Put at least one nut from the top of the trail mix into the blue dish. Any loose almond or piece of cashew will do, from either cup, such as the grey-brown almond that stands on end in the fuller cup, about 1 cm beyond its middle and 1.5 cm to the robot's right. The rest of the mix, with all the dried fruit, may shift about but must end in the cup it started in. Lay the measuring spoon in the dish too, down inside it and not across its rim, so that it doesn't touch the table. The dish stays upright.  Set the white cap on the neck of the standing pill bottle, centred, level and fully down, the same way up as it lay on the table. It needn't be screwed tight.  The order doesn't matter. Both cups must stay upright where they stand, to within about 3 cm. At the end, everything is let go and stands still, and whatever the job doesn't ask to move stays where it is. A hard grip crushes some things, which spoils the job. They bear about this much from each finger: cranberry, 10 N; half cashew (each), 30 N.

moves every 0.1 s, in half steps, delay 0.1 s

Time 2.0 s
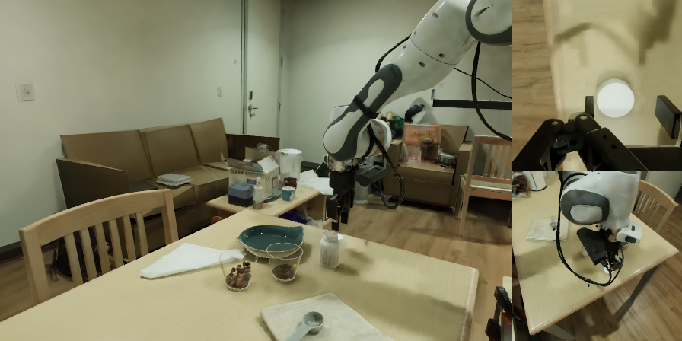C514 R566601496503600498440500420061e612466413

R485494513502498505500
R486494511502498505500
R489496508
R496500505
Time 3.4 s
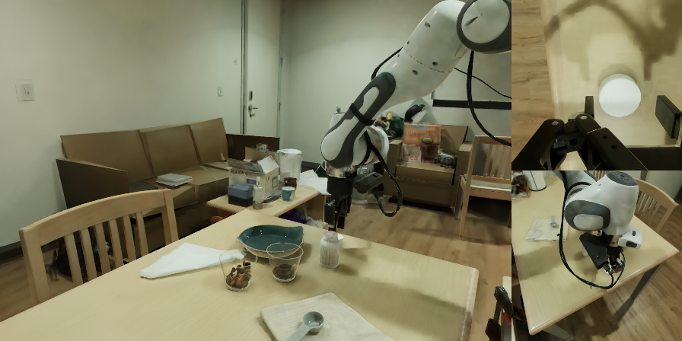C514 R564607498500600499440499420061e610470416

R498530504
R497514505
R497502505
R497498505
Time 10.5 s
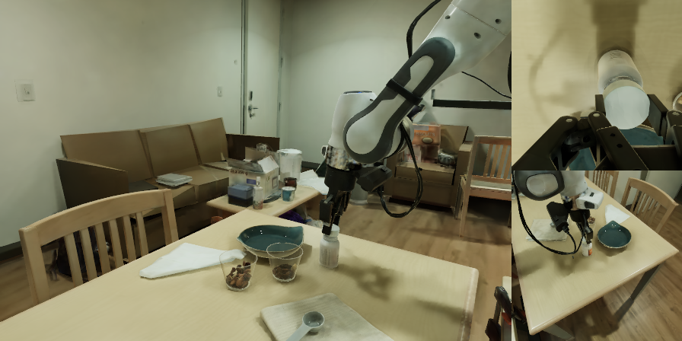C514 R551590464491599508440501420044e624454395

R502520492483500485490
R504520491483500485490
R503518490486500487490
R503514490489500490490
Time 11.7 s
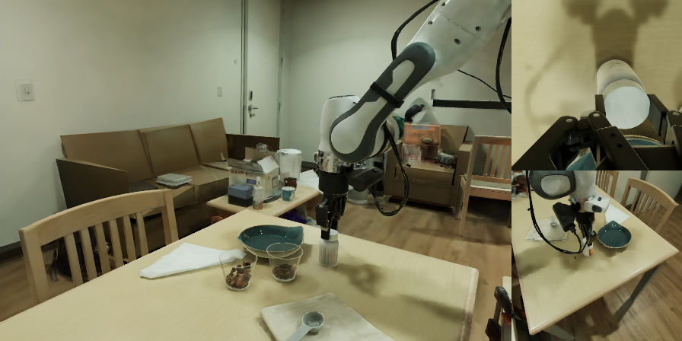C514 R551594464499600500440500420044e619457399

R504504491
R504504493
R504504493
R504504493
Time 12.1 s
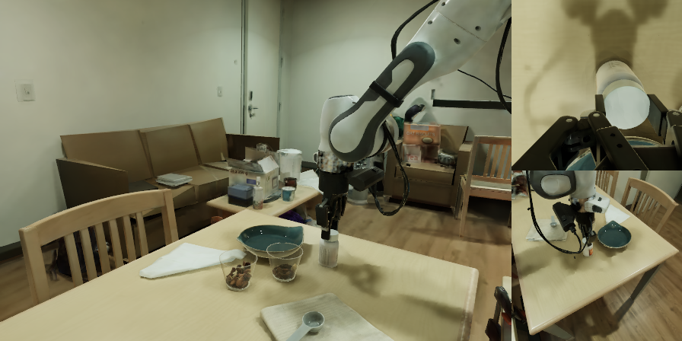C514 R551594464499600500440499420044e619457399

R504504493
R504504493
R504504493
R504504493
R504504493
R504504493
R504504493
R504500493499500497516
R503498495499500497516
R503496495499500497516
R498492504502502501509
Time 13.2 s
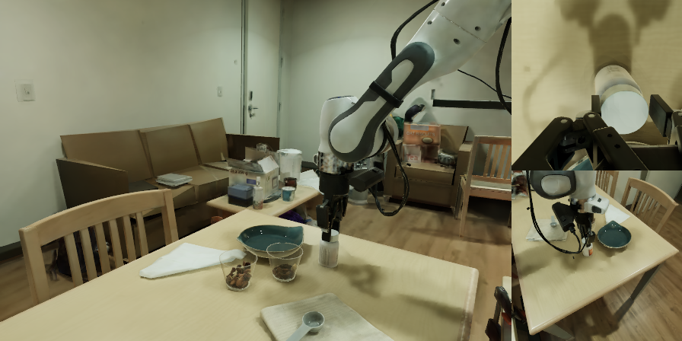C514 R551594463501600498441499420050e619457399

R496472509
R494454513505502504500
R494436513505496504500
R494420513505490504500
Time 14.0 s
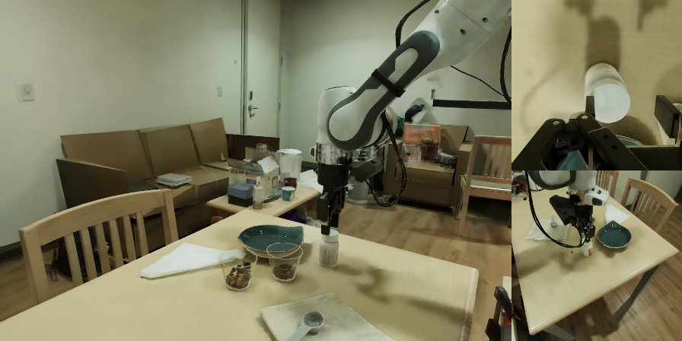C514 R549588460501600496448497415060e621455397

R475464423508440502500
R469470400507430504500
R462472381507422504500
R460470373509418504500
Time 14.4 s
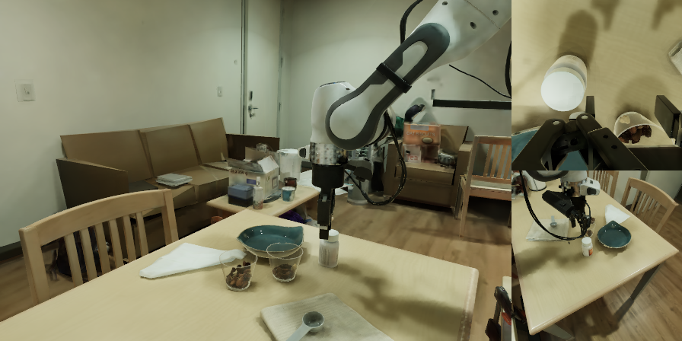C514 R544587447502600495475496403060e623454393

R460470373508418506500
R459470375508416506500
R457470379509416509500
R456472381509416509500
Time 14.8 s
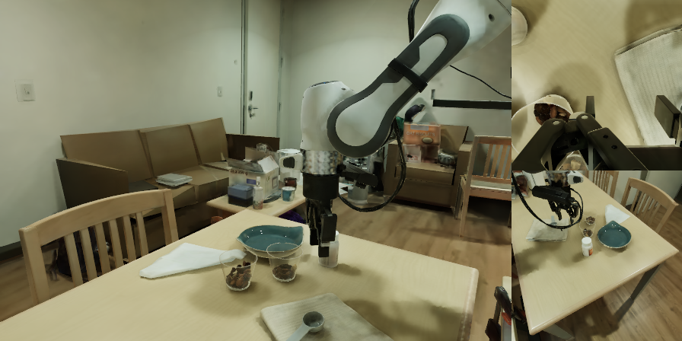C514 R536587425504600495516494402060e623453388

R455480387509418509500
R454488393509418509500
R456502407509432509500
R457516419509446509500
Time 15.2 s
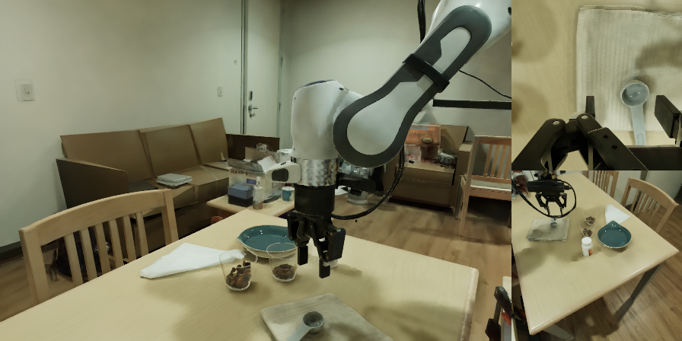C514 R530587404505600496555494416060e622453384

R457534434509466509500
R452548443508480511500
R454546462508490511500
R456540476508496511500
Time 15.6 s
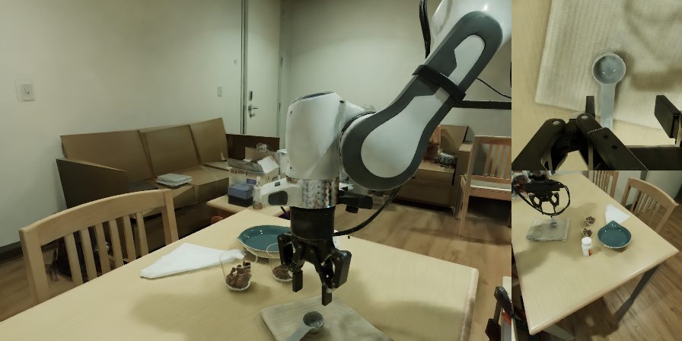C514 R527592390506600497569494428060e617454382

R458520495508502511500
R462502506508502511500
R465490512508502511500
R468484515507502512500
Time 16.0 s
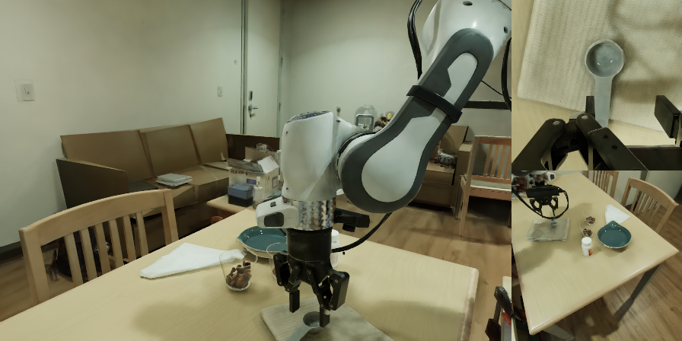C514 R526598386506600496570493429060e612457383

R471482515507502512500
R471484515508502511500
R479486512507502508500
R487488509504502506500
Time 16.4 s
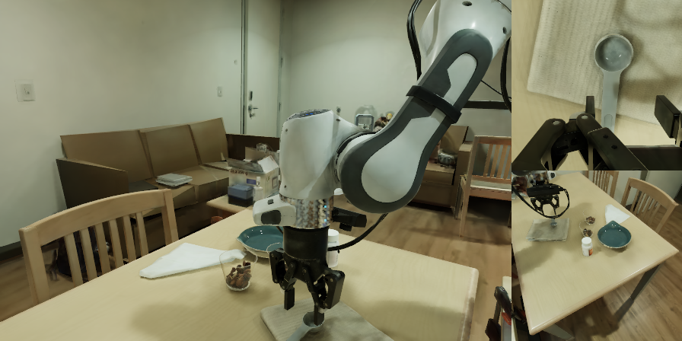C514 R523597387503600498570496429060e612457383

R495492506
R500496504
R504496502
R504496500
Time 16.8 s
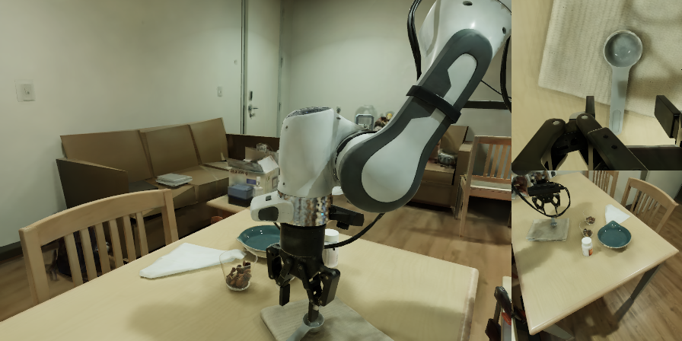C514 R521597388501600499570499429060e612457383

R505496498
R505498498
R506498501
R506500501
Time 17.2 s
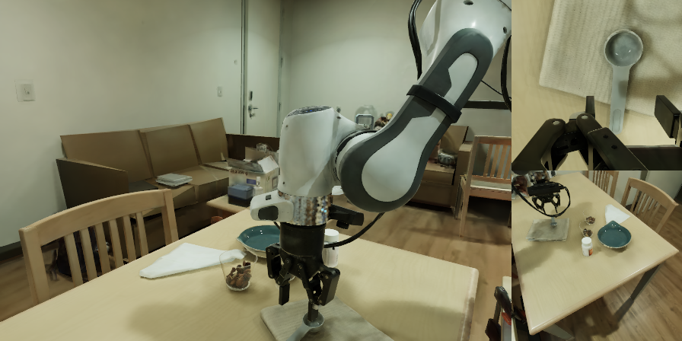C514 R521596388501600500570499429060e612457382

R507500499
R507500499
R505500498
hold
hold
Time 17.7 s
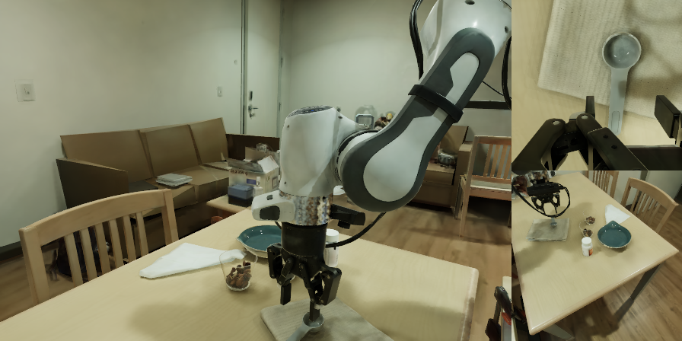C514 R522596388501600500570499429060e613456382

hold
hold
R498518499500500500484
R498534499500500500484
R498554499500500500487
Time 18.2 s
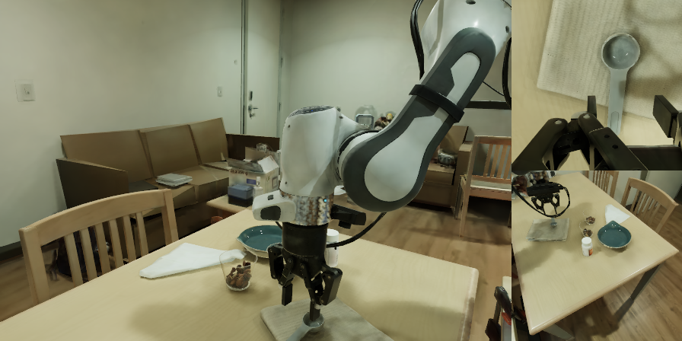C514 R522596388501600500570499429057e613456382

R494574499
R491576500
R488574501
R488554503
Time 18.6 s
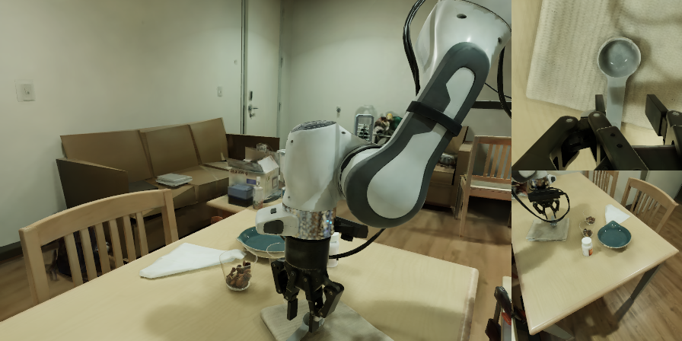C514 R523603388501600499570499429044e610458383

R485536504
R485520504
R483514503
R483512503
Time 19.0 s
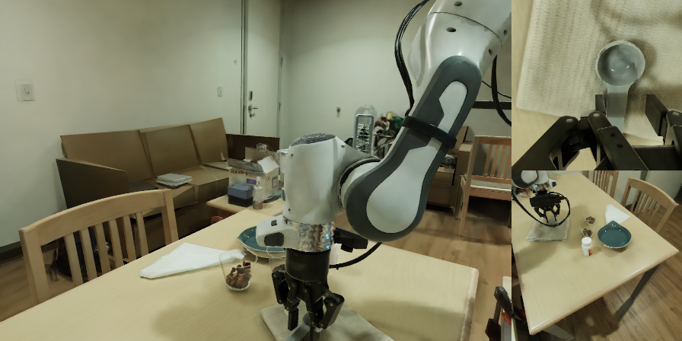C514 R524607387501600499570498429044e607460384

R483512503
R485512504502500501460
R488512503500500500460
R490510502500500500463
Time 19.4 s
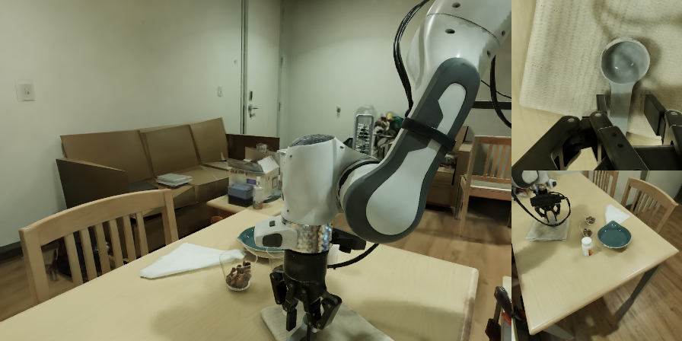C514 R523608388501600500570499429037e606461384

R495506502500500500472
R497500501500500500482
R500500500500500500483
R503500499500500500483
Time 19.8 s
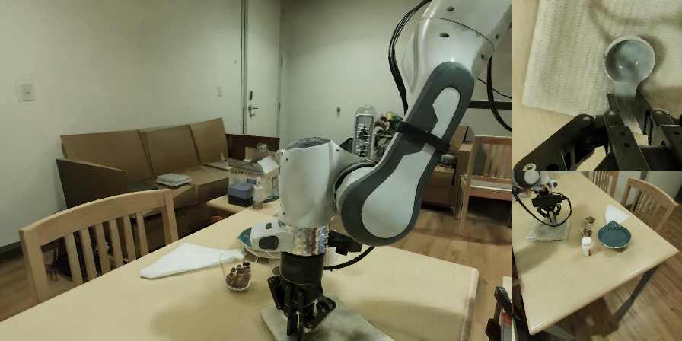C514 R521609388501600500570499429021e605461384

R503500499500500500483
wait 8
R502482510500502500490
R501466521500504500490
R500432540499508502490
R500398560499510502490
R502376592497514501490
R505366614496516500490
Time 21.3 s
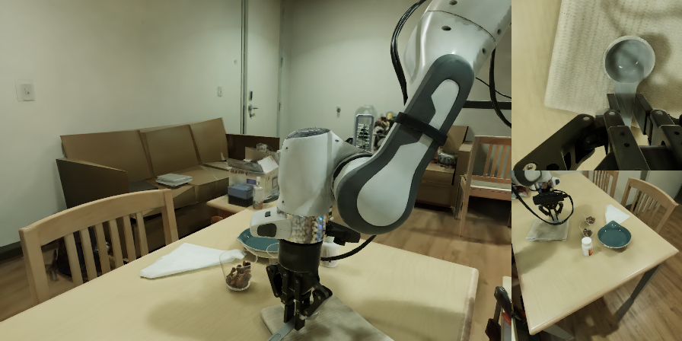C514 R520603394499600501567501426021e608460385

R507392641493516501490
R508424657490516502490
R504458669490514502490
R501480672489514499490
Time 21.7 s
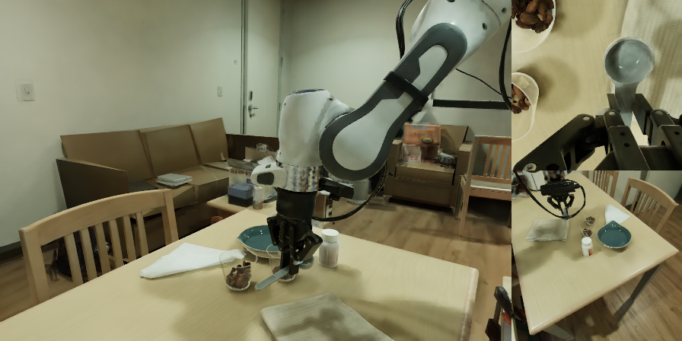C514 R519590413496600501560503420021e615456387

R493490673489512499490
R485498671488512501490
R478500672488512501490
R476502673488512503490
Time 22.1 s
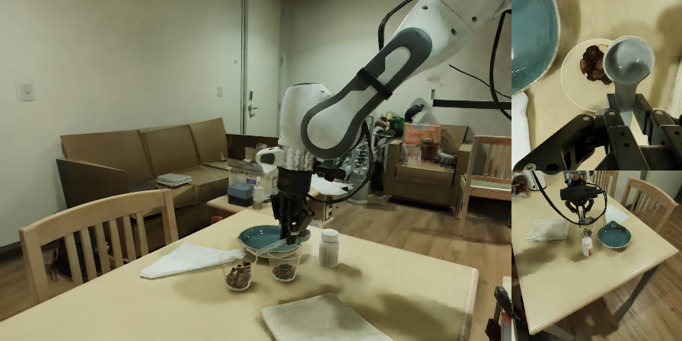C514 R521587441495600501552504415021e614458395

R474508667488512503490
R473516660487512505490
R473532638488508503490
R472544616488502503490
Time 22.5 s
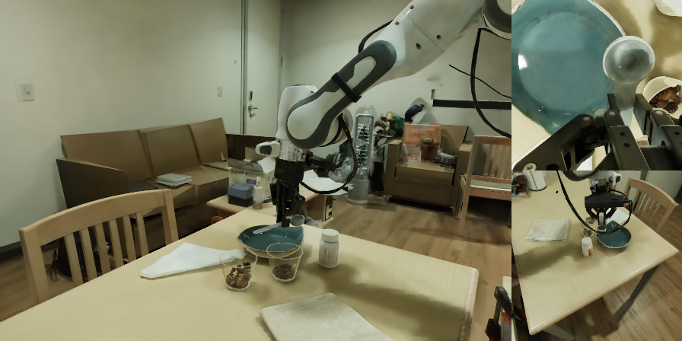C514 R520588471493600500544503410021e608466406

R471548582488498501490
R473544556488496501490
R475526528490496502490
R478508509490496502490
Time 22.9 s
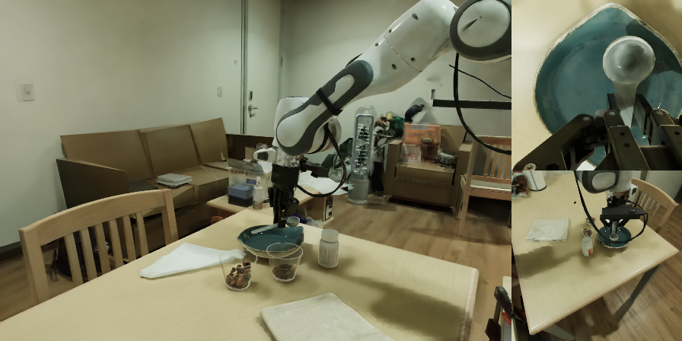C514 R519595484493600500542502409021e603474414

R483494498490496502490
R487486494490496502490
R491486491490496502490
R492488489490496502490
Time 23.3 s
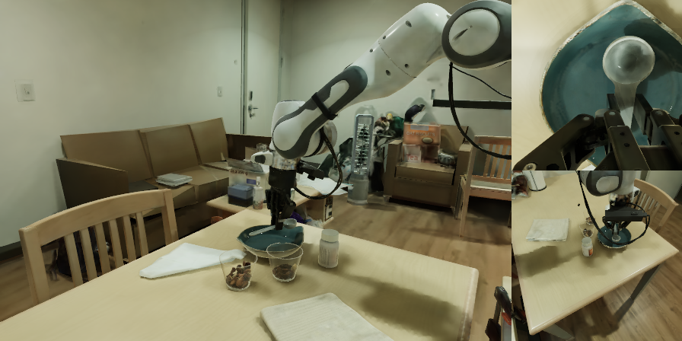C514 R518598486494600500542502409021e601477416

R493492492492496503490
R495494496495498502490
hold
hold
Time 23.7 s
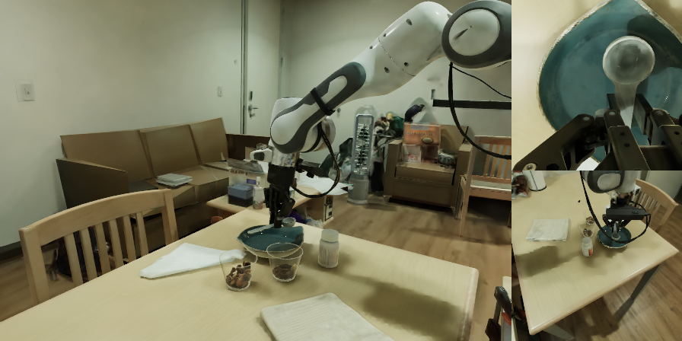C514 R517596485493600496543499410021e601477416

hold
hold
hold
hold
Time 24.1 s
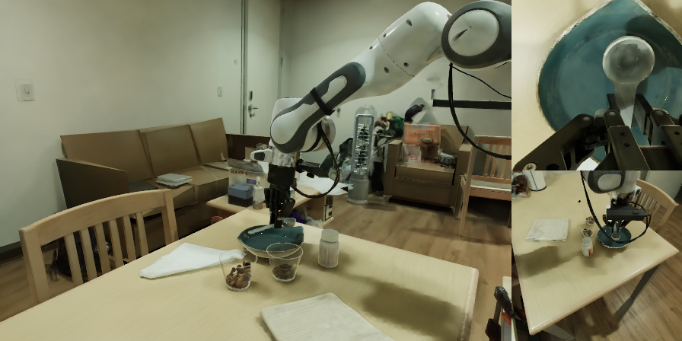C514 R517596485493600495543499410021e601477417

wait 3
R498516499500498500490
R495532497500496500490
R492548498
R493560501
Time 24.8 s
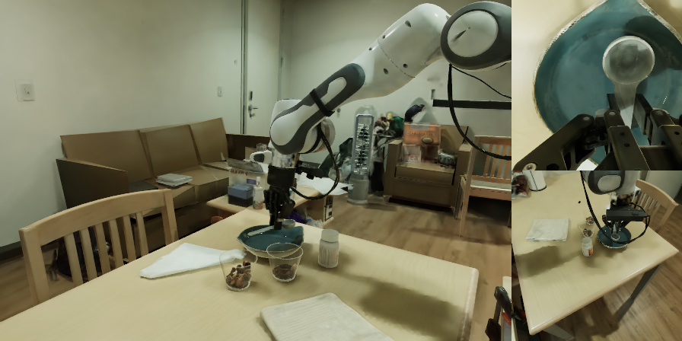C514 R517597484493600494544498410021e601477417

R490556506
R491548509
R491530509505500504490
R491514509505500504490
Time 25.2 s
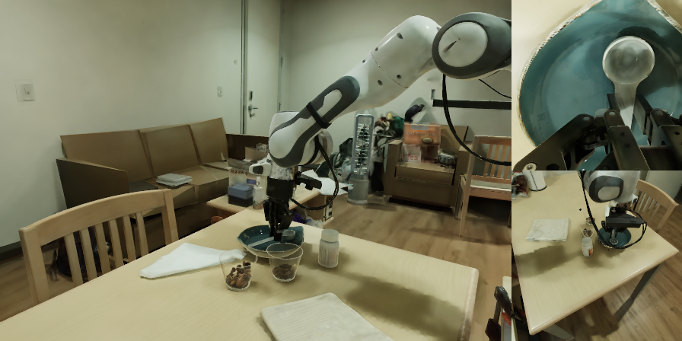C514 R517605483494600493545496411021e599481419

R490506506505500504490
R490502506
R491502505505498504517
R491502505505498504517
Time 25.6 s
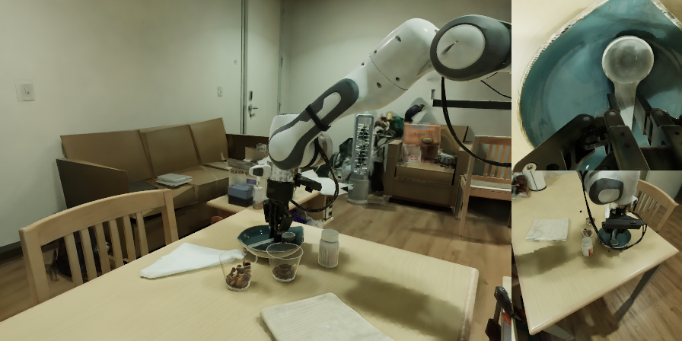C514 R517607484494600493544497410021e598482419

R494502504503500504517
R497502501502500501510
hold
hold
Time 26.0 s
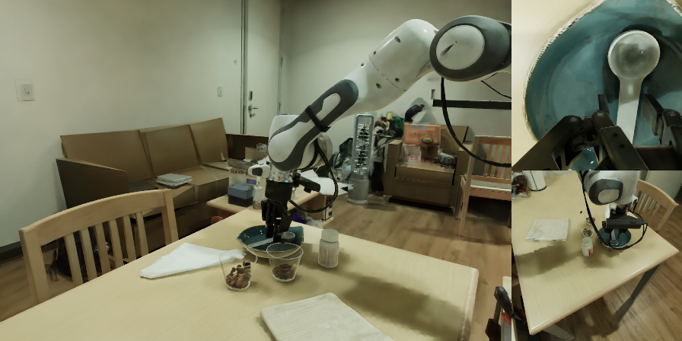C514 R515607485492600495545499411038e598482419

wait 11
R503480499
R503462499
R503434499503492499482
R505412498504484497482
R502410479504476495484
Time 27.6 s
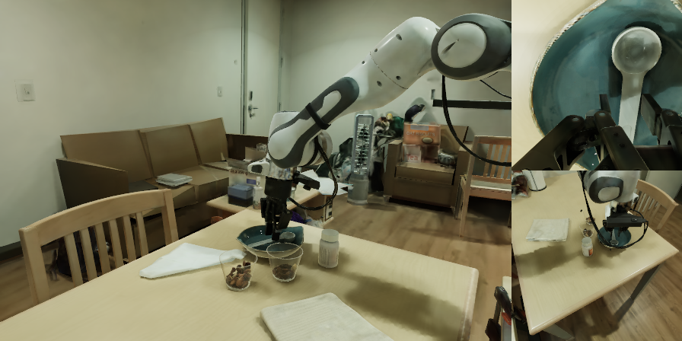C514 R514604485491600496546501411031e599481419

R499418462505472494494
R485442426507462490500
R474462394510452489500
R460480363510444489500
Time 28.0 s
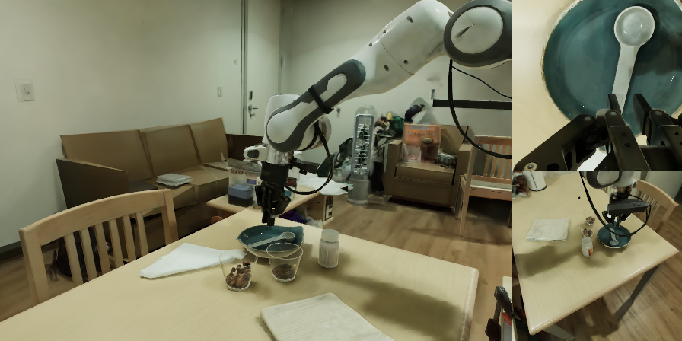C514 R510593481492600499558504419020e600476414

R449488344512440490500
R446490342513438491500
R445490348517438493500
R454494375516446494500
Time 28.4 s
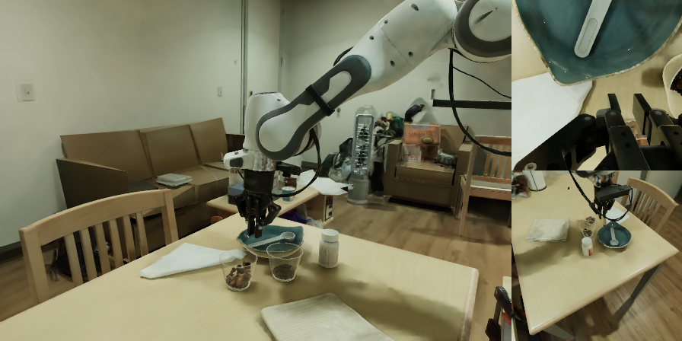C514 R500593457496600502579504439020e598474407

R462498399512456497500
R477504433510472498500
R487508458507484499500
R496506485504492500500
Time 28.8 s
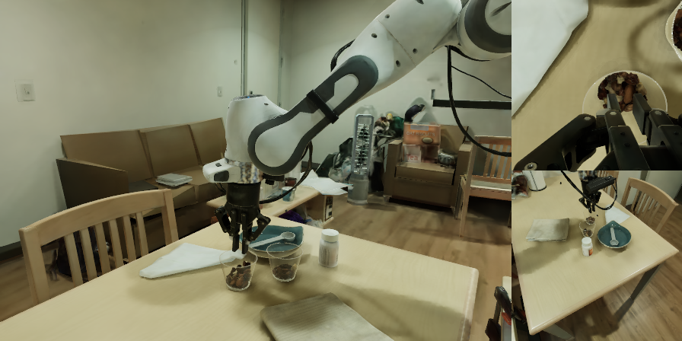C514 R493594440497600506590505457020e595473401

hold
R501500507
R501498507
R500498509
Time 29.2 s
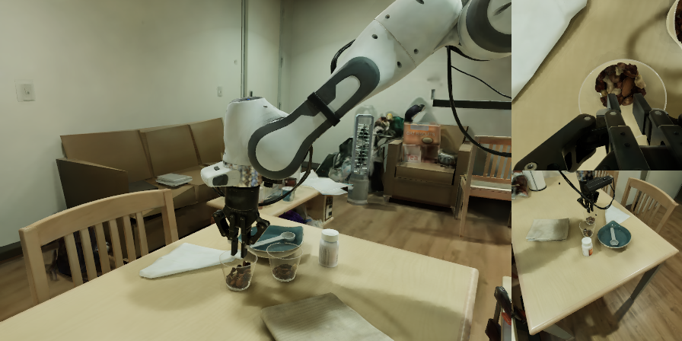C514 R493594438497600507591505459020e595473400

R501498507
hold
hold
hold
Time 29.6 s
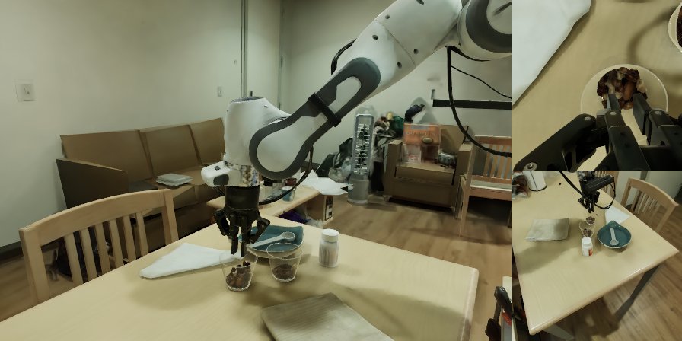C514 R493594439497600508592506460020e595473400

hold
hold
hold
hold
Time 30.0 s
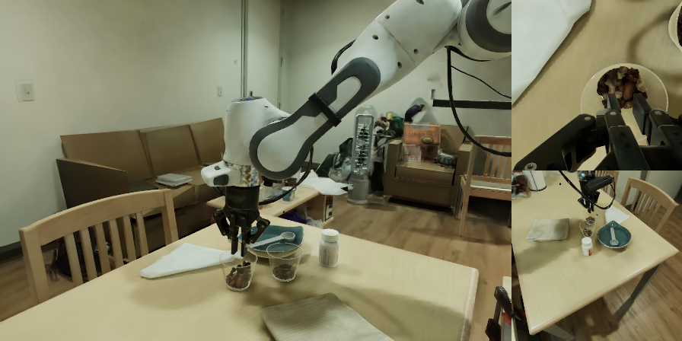C514 R493594439497600508592506460020e595473400

hold
R498512499
R496526498500496500500
R496540500
R493552501
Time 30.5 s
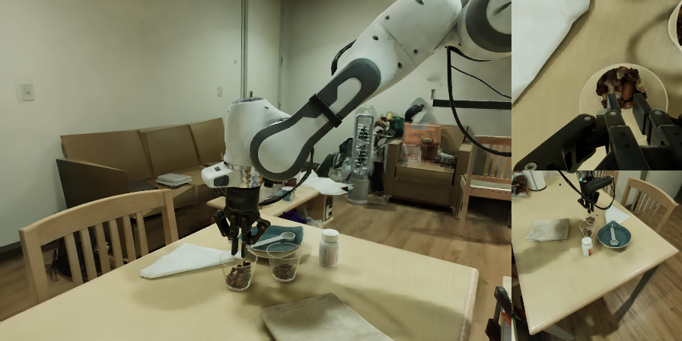C514 R493595439497600508591506460020e595473400

R492554503
R491552505
R490538506
R490522506
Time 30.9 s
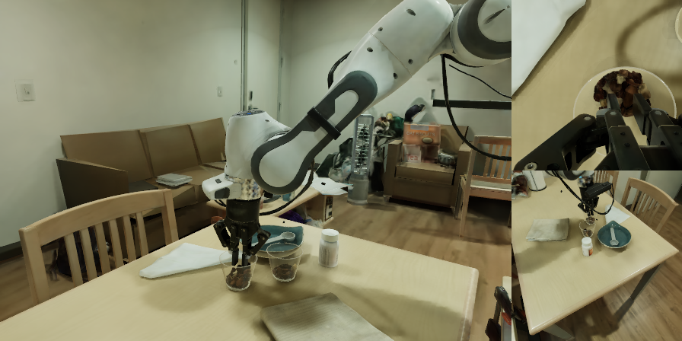C514 R493602438497600508592506461020e593476401

R490512506
R490504506
R490504506
R490504506
R490504506
R490504506
